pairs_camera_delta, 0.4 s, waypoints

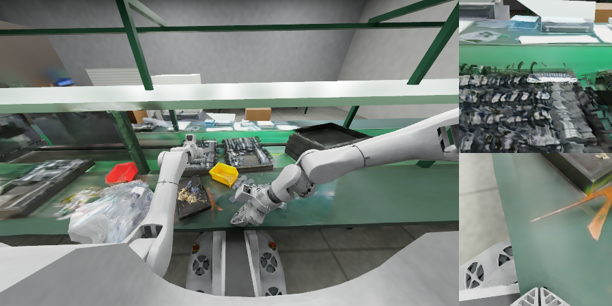R 18 295 568, -53 65 55, 21 -53 82, 0. L -194 -22 868, 2 -12 99, 100 -3 -2, 119. Base. Camera 570, -2 -84 -54

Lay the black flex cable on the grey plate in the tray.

R: position x=+22 y=-45 z=-6 rotation rx=+0.1 ry=+0.0 rz=+0.1 | L: position x=+0 y=+0 z=+0 | base forward=+0 left=+0 turn_left=+0.0
